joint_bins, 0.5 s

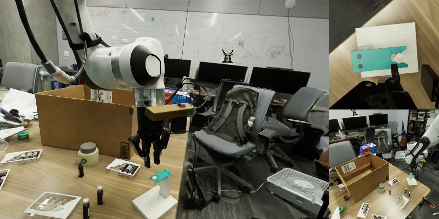R joints -5 13 -17 -137 -12 146 -62, 445 -202 163, -11 -15 -98, -77 63 -1, 26. Camera 27 -302 449, 95 17 -27, 20 -97 9

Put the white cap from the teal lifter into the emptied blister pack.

122 136 129 130 143 133 117 83
